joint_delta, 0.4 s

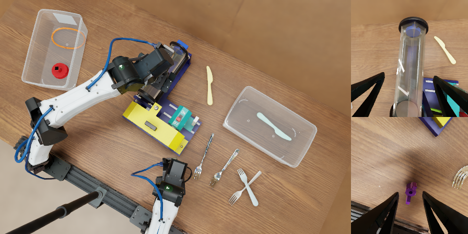R joints 12 71 33 -50 0 -23, 166 -218 37, -1 0 -100, 55 -83 -1, 48. L joints -31 128 131 -63 -16 -23, 495 11 182, 50 1 -87, -7 -100 -5, 92. Camera 271 -180 959, 14 8 -99, 49 -87 0

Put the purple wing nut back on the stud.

R496513485525501505501 L503541487533493515501
